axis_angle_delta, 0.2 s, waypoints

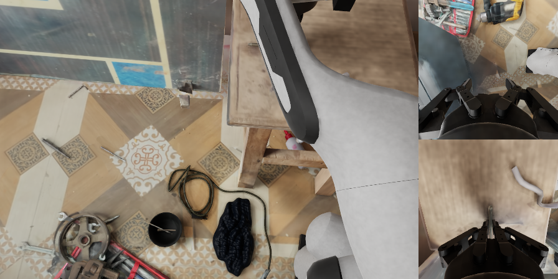R 261 -619 546, 1 0 -100, -12 99 0, 9. L 335 271 327, 4 2 -100, -100 5 -3, 85. Camera 301 -171 1057, 9 -39 -92, -98 -22 0

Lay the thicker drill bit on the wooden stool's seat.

right position: -0.1 0.2 -0.1; rotation: 0.35 0.75 -0.56 0.6; gripper: 0.0
